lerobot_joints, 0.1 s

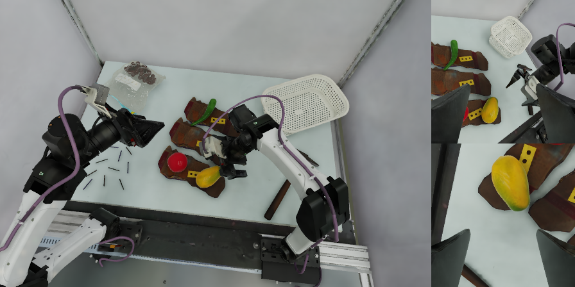R joints 34 98 85 -67 -33 -70, 238 -61 168, -19 53 -83, 95 32 -1, 85. L joints -19 47 63 -24 16 -29, 245 156 394, 81 -57 -12, -45 -74 51, 85. Camera -91 -43 955, 46 3 -89, 10 -99 2
{"right_j1.pos": 34.4, "right_j2.pos": 97.6, "right_j3.pos": 85.0, "right_j4.pos": -67.4, "right_j5.pos": -33.0, "right_j6.pos": -70.4, "right_grip.pos": 100, "left_j1.pos": -19.5, "left_j2.pos": 46.8, "left_j3.pos": 63.3, "left_j4.pos": -24.1, "left_j5.pos": 16.0, "left_j6.pos": -28.5, "left_grip.pos": 100}

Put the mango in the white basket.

{"right_j1.pos": 37.4, "right_j2.pos": 104.1, "right_j3.pos": 91.6, "right_j4.pos": -72.2, "right_j5.pos": -31.5, "right_j6.pos": -81.1, "right_grip.pos": 100, "left_j1.pos": -19.5, "left_j2.pos": 46.8, "left_j3.pos": 63.3, "left_j4.pos": -24.1, "left_j5.pos": 16.0, "left_j6.pos": -28.5, "left_grip.pos": 100}
